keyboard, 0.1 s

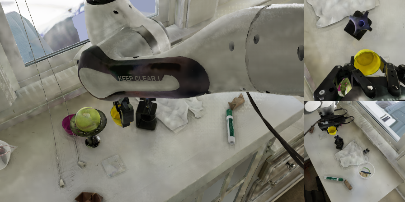R -78 649 535, 2 100 1, 39 0 -92, 59. Camera 744, 0 74 67, 100 0 0

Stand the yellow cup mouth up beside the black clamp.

> d10 f5 s3 q2 x40
